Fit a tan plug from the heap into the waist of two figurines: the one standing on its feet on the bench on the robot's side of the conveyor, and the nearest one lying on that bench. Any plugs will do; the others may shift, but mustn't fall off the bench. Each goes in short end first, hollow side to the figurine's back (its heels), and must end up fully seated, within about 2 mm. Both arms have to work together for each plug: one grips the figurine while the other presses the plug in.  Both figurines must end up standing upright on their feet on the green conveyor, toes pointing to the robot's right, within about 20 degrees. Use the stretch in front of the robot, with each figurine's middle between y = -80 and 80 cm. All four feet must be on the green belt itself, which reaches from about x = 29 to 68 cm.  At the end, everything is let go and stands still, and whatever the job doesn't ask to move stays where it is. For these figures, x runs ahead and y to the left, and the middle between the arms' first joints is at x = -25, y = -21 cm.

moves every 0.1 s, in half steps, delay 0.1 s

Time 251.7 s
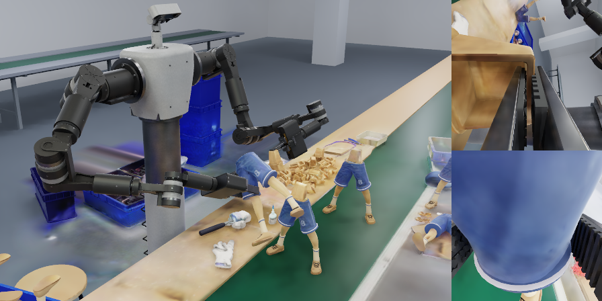C520 R521666613581537545558446439063e377632570 L546664704422524442463408510004e532674786

R504498502 L498504501
hold
hold
hold
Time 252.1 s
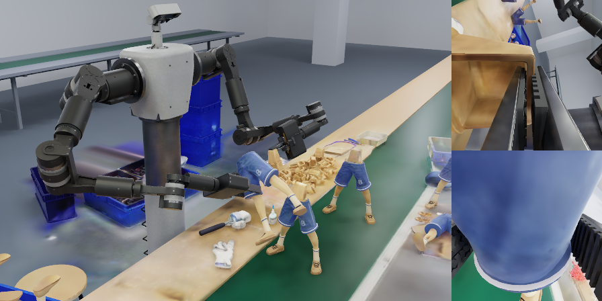C520 R522666613582536545558445439063e378635571 L545664703422523442464408513004e533674788

L498494494497502499497e503498498
L488478472489502498497e508494494
L476458444479504497497e512490489
L462440422469508497497e518482483
L452424407463508499497e523476477
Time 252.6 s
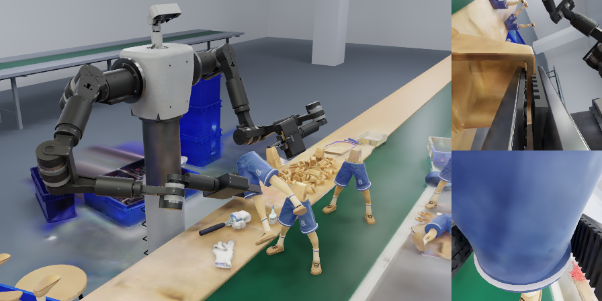C520 R522666613582536545558445439063e378635571 L542657695421517441463411524003e534673787

L441414398461506500497e524472474
L432412392460504501497e526470470
L426416393462502501497e526466470
L425424396468498502497e525464469
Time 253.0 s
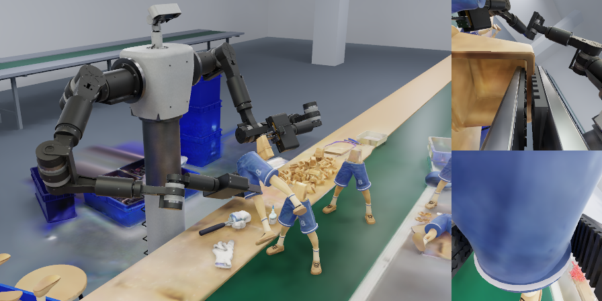C520 R522666613582536545558445439063e378635571 L529639673420498440464422551003e540667782

L426436401471496503497e525464469
L430454407477494501497e523464470
L440470418484490501497e518466473
L449482428487490499497e516470477
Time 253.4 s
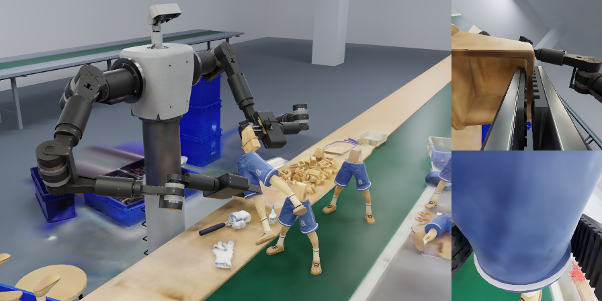C520 R522666613582536545558445439063e378635571 L515626652423484438462433564003e544660776

L459494443493492497497e513474479
L473500456496492498497e509480484
L483500475497494499497e504490492
L492502491e501496497
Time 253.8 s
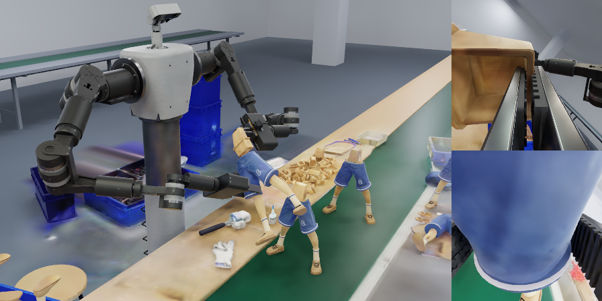C520 R522666613582536545558445439063e378635571 L508625641427481434457437565003e546655772

hold
hold
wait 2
L497504495501502497497
L495510489
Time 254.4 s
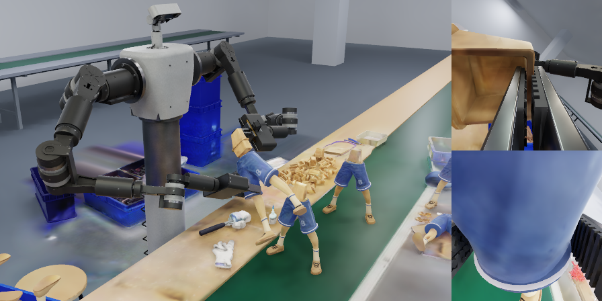C520 R522666613582536545558445439063e378635571 L507625640428481434457437565003e546655772

L495510489501502497497
L499506491e511484495
L504506492e514482495
L507510493
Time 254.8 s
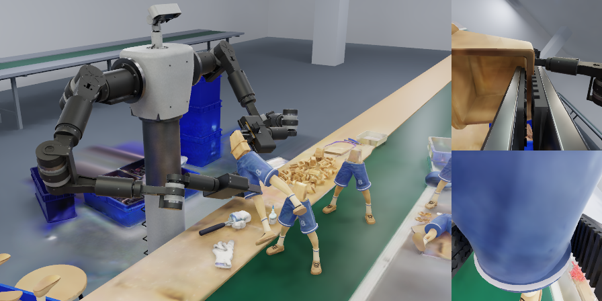C520 R522666613582536545558445439063e378635571 L506626639426482435457438566003e547652770

L506508491
L505508489
L506508491
L508508490e507484493
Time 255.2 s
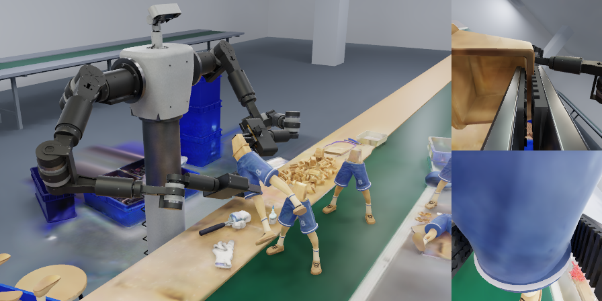C520 R522666613582536545558445439064e378635571 L508629637426483434456438565003e547651768

L507510488e510480491
L504508492
L506508491
L507510488
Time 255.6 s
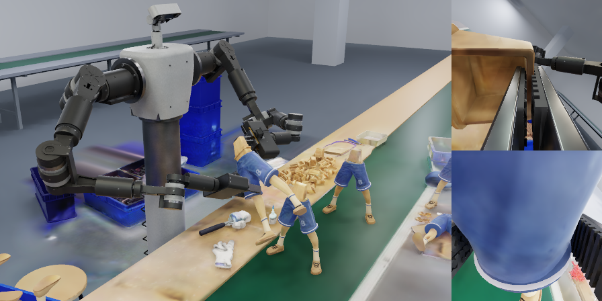C520 R522666613582536545558445439064e378635571 L509631635427483434456438565003e548648767

L507508488
L505506489e506482491
L506506491e509480492
L506510491
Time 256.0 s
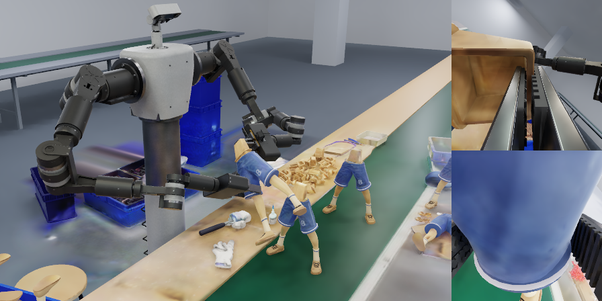C520 R522666613582536545557445439064e378635571 L510632633426482435457438566003e547646764

L506508491
L506506491
L504506492
L504506492
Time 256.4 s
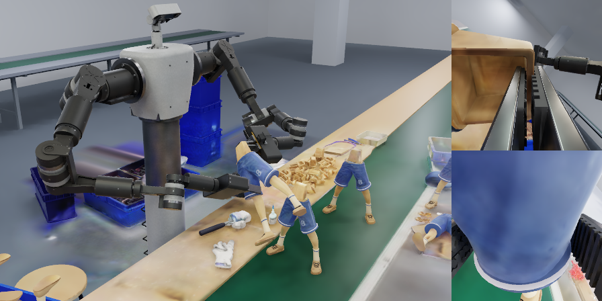C520 R522666612582536545557445439064e378634571 L511634631426482435457438565003e547643762

L504504495e509484496
L504504495e512482497
L505508497
L504506495
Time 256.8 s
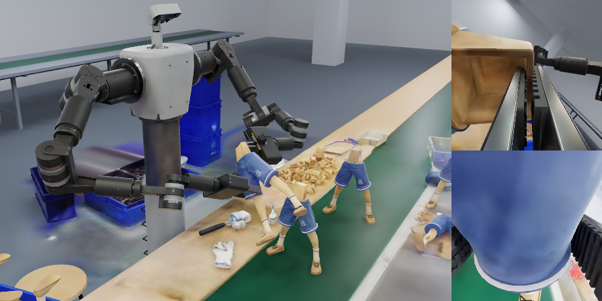C520 R522666612582536545557445439064e378634571 L511634630426482435458438566003e548641761

L502504496
L502504496
L505504497
L505504497e508486497
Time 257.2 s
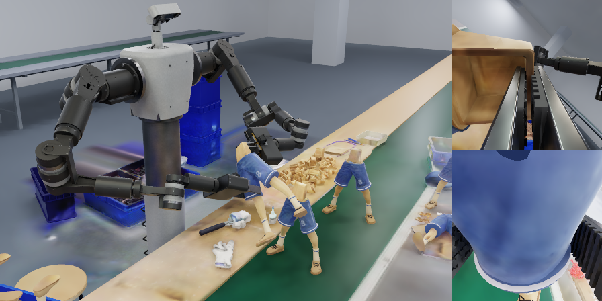C520 R522666612582536544557445439063e378634571 L511634630426482436458437566003e548640760

L500500500500500500497
L500500500
hold
hold
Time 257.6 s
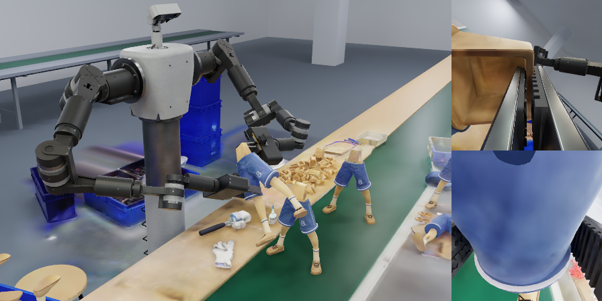C520 R522666612582536544557445439063e378634571 L511634630426482436459437566004e548638760

hold
L502502499498500501529
L502502499498500501529
L502500499500498500517
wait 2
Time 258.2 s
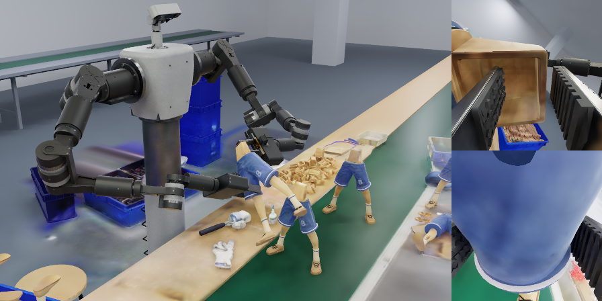C520 R522666613582536545558445439063e378634571 L512634629427482435457438565032e548638760

hold
L507502507500500500513
L517504515500500500513
L515504512
